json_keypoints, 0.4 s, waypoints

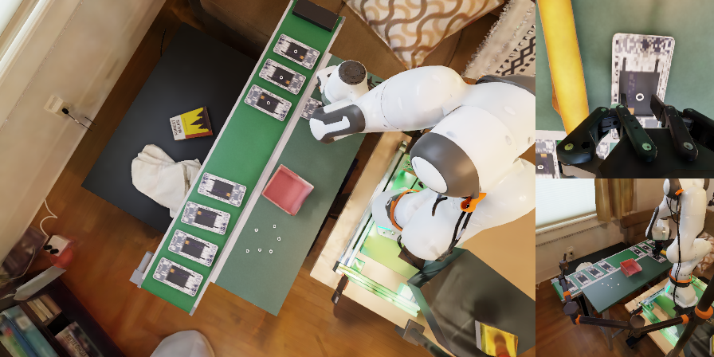R 376 -182 313, 0 0 -100, -13 99 0, 41. Camera 374 217 1407, 5 -8 -100, -85 -52 0
{"arm": {"points": [375.4, -181.9, 433.5, 379.5, -211.7, 313.4, 371.5, -151.3, 313.6]}}

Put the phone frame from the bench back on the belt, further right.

{"arm": {"points": [376.0, -181.2, 429.4, 383.3, -235.0, 309.4, 369.0, -127.3, 309.5]}}
